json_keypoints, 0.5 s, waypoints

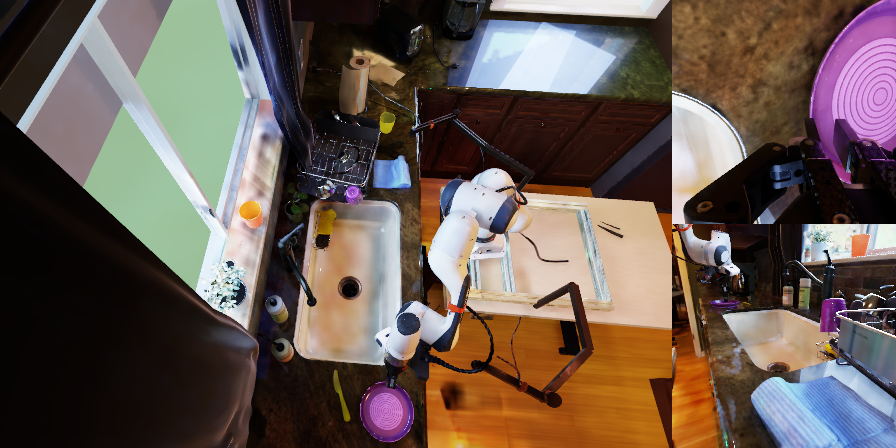R 342 622 56, 1 36 -93, 10 93 36, 19. Camera 518 752 1428, 5 -46 -89, -99 -11 0
{"arm": {"points": [341.0, 579.2, 168.4, 339.7, 604.1, 49.4, 343.7, 640.4, 63.3]}}

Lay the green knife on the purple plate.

{"arm": {"points": [439.1, 600.4, 183.2, 409.1, 627.8, 67.0, 442.8, 668.6, 80.8]}}
